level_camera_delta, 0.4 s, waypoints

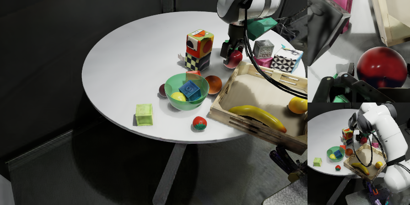R 296 526 748, 2 100 0, -79 2 -62, 88. Camera 561, -5 71 70, 100 8 0

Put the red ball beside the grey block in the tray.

R499504501501500503499
